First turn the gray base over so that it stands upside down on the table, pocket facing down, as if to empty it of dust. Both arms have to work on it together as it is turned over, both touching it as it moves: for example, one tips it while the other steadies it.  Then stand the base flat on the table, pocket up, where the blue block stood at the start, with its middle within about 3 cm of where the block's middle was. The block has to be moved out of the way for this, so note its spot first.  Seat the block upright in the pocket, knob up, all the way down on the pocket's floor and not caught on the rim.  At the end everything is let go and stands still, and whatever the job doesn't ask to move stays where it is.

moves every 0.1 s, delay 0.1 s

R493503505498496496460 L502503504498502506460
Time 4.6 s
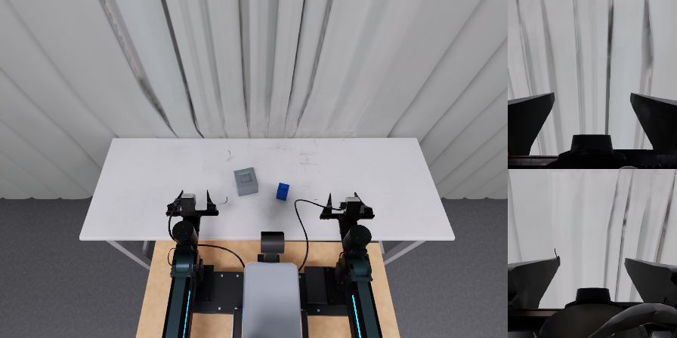C559 R577720359502506600400502502085 L449718360498506600400499499084

R486505511496493491460 L504506507496504512460
R479505515495489487460 L507507510496506516460
R476502517496487485460 L507504510496507517460
R475499518497486484460 L507501511498508518461
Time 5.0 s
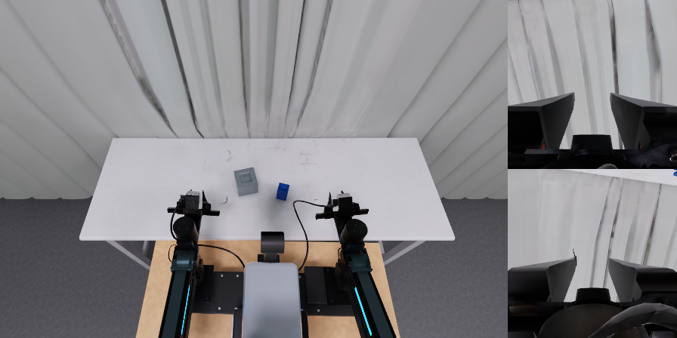C559 R571725363494515599401513492033 L450722363502514599401485504031

R475498518499486484475 L508499511498509518477
R475500518499485484494 L508496512500509518500
R476501519499485484500 L508496512500509517500
R475502519499485484500 L508497513500510517500
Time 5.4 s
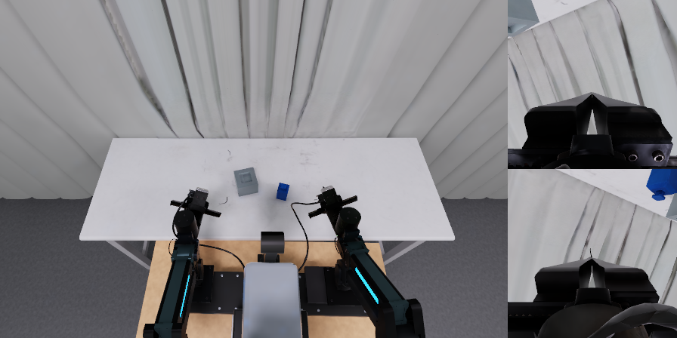C559 R562727369480524595409531473000 L452726366508522597407466515000

R476503518500485484500 L508497513500510517500
R476504517500484484500 L508498513500510517500
R476504517500484484500 L508499513500511517500
R476505517500484485500 L508499514500511517500
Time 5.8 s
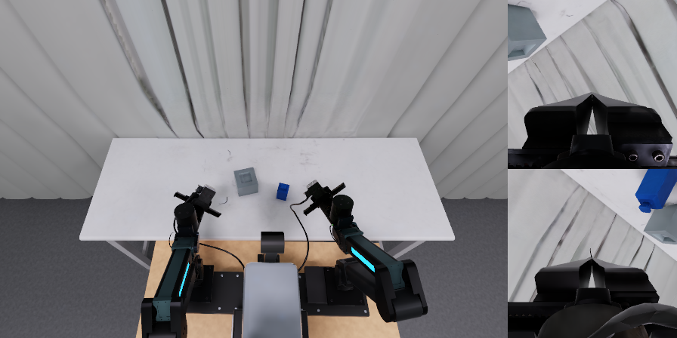C559 R553730375467531589424547456000 L454729370514528595419449528000

R476507516500483485500 L508500514500512516500
R477508515500483485500 L508501514501512516500
R477508514500483485500 L508501514501513516500
R478510513500483485500 L508501514501513516500
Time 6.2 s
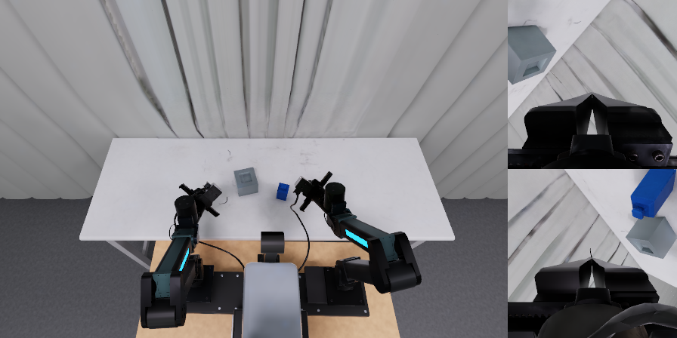C559 R545733381457539581445560442000 L457732374521535591435436540000

R478511513500482485500 L508502514501513515500
R478511513501482486500 L508504513501513514500
R478511512501482486500 L508504513502514514500
R479512511501482486500 L509504514502514514500
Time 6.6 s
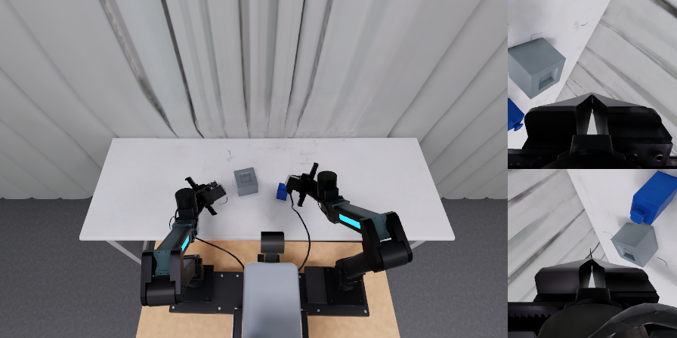C559 R537736387448547572470569434000 L459735378527541587455426550000

R480512511501481486500 L509505514502515514500
R481513510502481487500 L508505514502515514500
R481513510502481487500 L509507512502515513500
R480513509502481487500 L509509512502515512500
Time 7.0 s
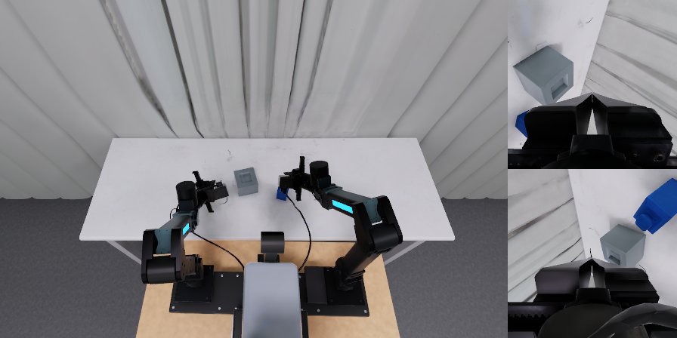C559 R530739392442554561497574433000 L461739383534546582477420555000

R481512508502481487500 L509509511502516512500
R482514507502481488500 L508509512503517512500
R483514507502480488500 L508510511503517511500
R483514507502480489500 L509512510503517511500
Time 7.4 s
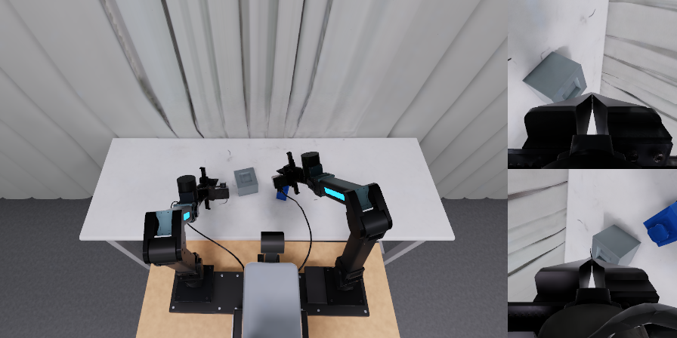C559 R523742396439561551524575439000 L463743387541551576500417556000

R484514506502480489500 L509512510504517510500
R484515504502480489500 L508513510504517510500
R485515504502480489500 L508513509504517509500
R486515503502480490500 L508514509504518509500
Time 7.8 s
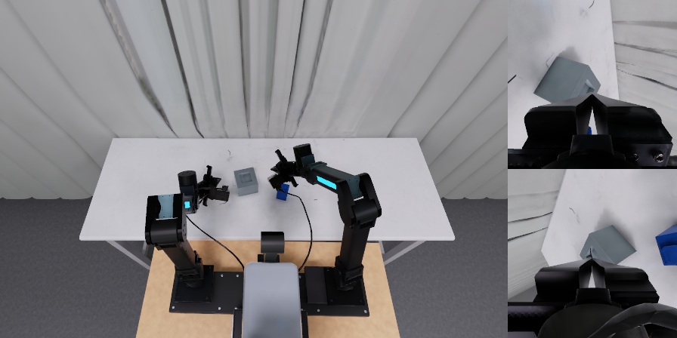C559 R517745400438567540548573452000 L465748390548554569522416550000

R487516503502480490500 L508515508504518508500
R487516502502479490500 L508516507505518508500
R487516502502479490500 L508517506505518507500
R488516501502479491500 L507518506506518506500
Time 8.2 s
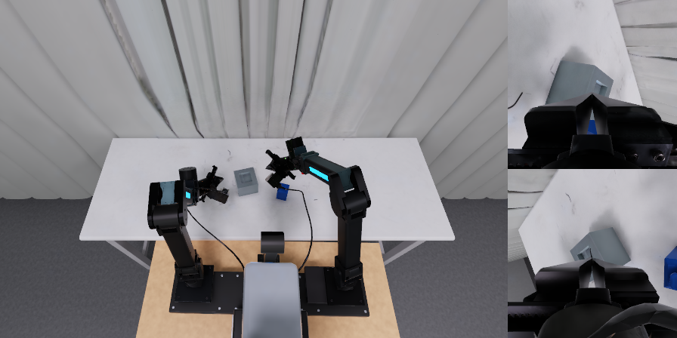C559 R512749404438573529567568471000 L467754394555556562541417538000

R490516500502480491500 L507518506506518506500
R494513497500487495500 L505512503504512503500
R495512496500488495500 L505510502503510502500
R495512498500488495500 L505511502503510502500
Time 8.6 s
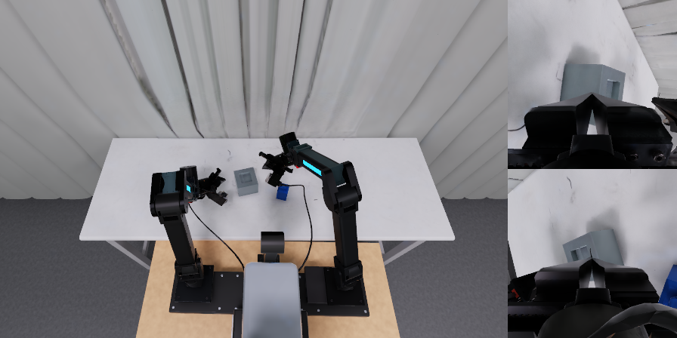C559 R509752406440577521577563490000 L469759396561556556553419524000

R495512498500488495500 L504512503503510502500
R497512496499491496500 L504509501502508501500
R498511496499492497500 L503508500502507500500
R498511497499492497500 L504508500501507500500
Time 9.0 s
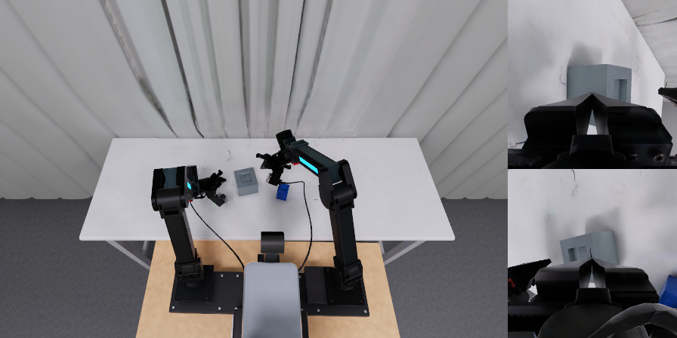C559 R507753407442579516581559502000 L470763397564556552558420515000

R497512497499491496500 L503509501501507500500
R498512497499491496500 L503509501502507500500
R498512496498493496500 L503508500501506500500
R500510496498496497500 L503505499500504499500
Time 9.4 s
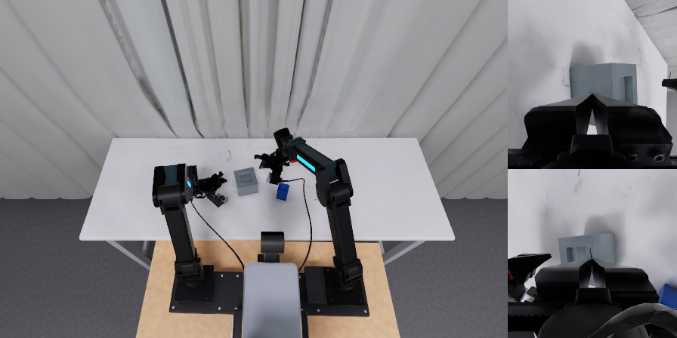C559 R506754408443581513582556512000 L470765398567556550560421508000

R501509495497498498500 L503502499
R501508496497499499500 L502502498
R501508496497500499500 L502502499
R501508496497500499500 L502502499
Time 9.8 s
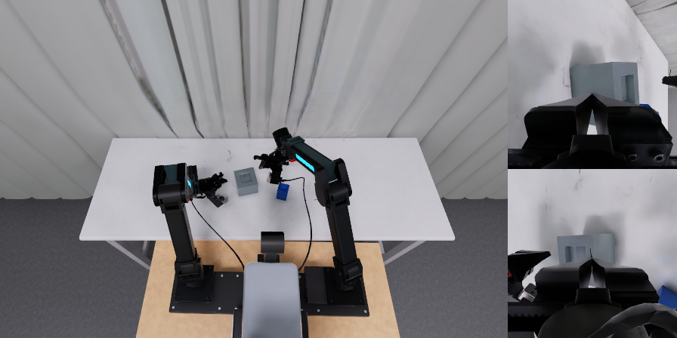C559 R505755407444582512582555515000 L470766398567555549561421506000

R501508496496500499500 L502502499
R501507496497500499500 L501502498
R501503497 L501501499
hold
